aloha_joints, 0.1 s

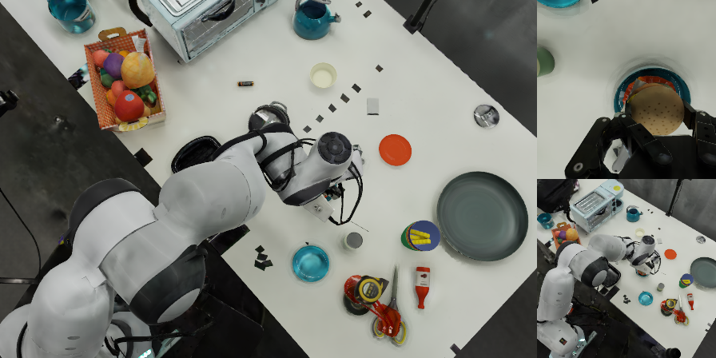R joints -11 38 -11 -107 12 145 -22, 588 -233 48, 0 0 -100, 12 99 0, 64. Camera 306 -243 1179, 20 11 -97, 49 -87 0
[-0.183, 0.656, -0.199, -1.870, 0.213, 2.525, -0.376, 0.73]

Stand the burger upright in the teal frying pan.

[-0.182, 0.671, -0.200, -1.854, 0.212, 2.527, -0.361, 0.28]
